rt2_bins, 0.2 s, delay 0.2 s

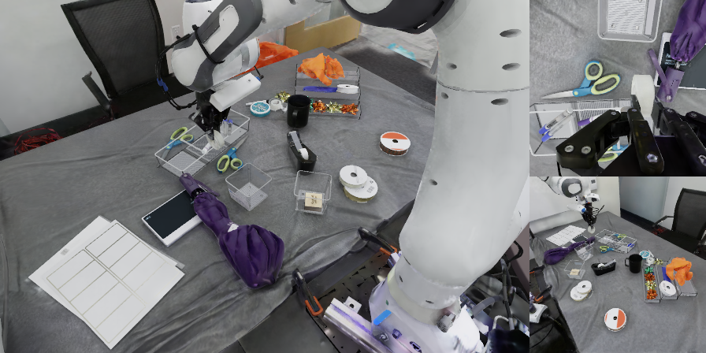R 602 97 196, 3 3 -100, -24 97 2, 19. Camera -58 401 772, 56 -40 -72, -58 -81 0

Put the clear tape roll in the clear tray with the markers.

0 148 142 119 126 128 131 255
